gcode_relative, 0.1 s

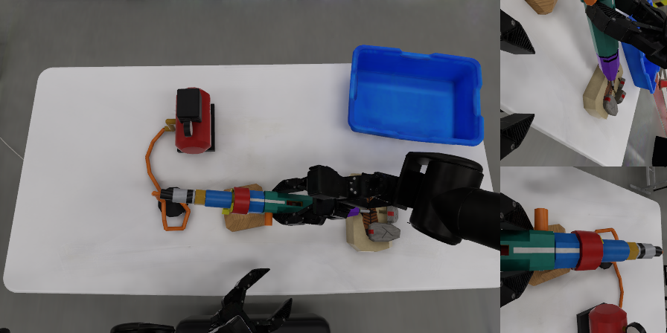R 426 -56 98, 3 72 -69, 100 -4 -1, 46. L 253 -53 62, 52 -69 -50, -79 -61 0, 71. Camera 302 -1 849, 27 1 -96, 0 -100 -1

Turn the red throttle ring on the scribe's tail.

T1 G91 G1 X0.3 Y10.7 Z0.3 A0.0 B0.0 C0.0 S35.0
T2 G91 G1 X0.0 Y0.0 Z0.0 A0.0 B0.0 C0.0 S71.6
